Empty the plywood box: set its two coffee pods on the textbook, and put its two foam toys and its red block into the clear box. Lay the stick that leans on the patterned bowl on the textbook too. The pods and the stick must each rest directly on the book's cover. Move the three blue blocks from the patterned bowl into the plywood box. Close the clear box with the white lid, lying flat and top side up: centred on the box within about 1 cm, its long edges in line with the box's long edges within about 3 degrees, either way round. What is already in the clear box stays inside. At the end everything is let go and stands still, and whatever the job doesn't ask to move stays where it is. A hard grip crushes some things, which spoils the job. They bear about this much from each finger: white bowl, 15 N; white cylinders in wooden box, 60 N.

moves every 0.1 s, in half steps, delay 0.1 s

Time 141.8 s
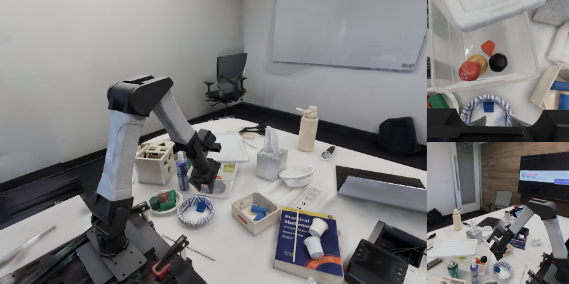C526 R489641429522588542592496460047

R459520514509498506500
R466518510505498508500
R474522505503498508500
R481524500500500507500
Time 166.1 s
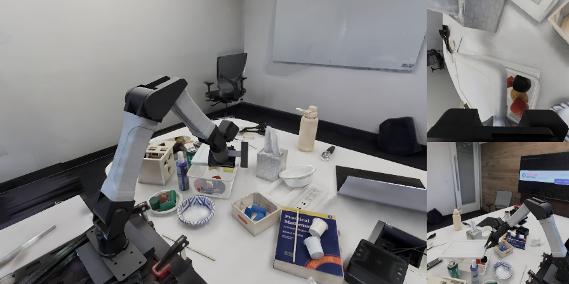C526 R497625453512576564487565425019

R487474494516504495500
R488478496514504496500
R493474500514502496500
R498474508512502497500
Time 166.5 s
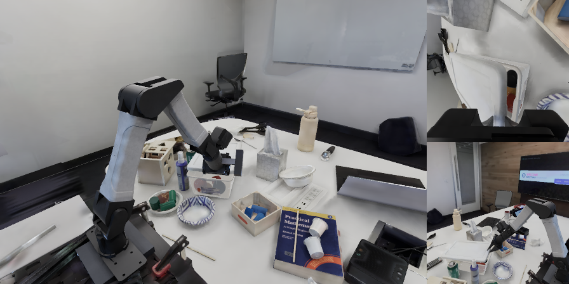C526 R493629447515575565483566427019

R501472513512500497500
R504472517512500497500
R505474516512500497500
R504478514512500497500
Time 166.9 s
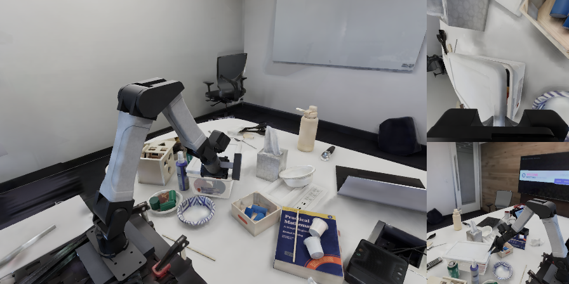C526 R492630446516575564482566427019

R504482514511498498500
R502482515511498498500
R504480517511498498500
R505478518511498498500
